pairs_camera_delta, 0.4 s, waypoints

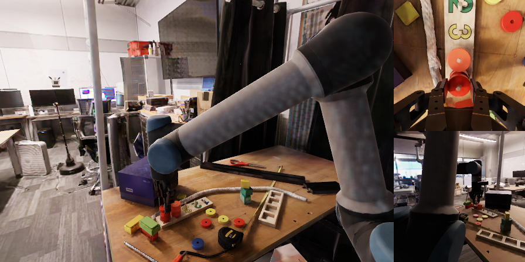R -108 249 671, 3 97 25, 56 19 -81, 33. Camera 471, -3 -97 -24

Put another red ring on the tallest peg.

position x=+0 y=+15 z=+4 rotation rx=+0.0 ry=+0.3 rz=+0.1 grip=+17
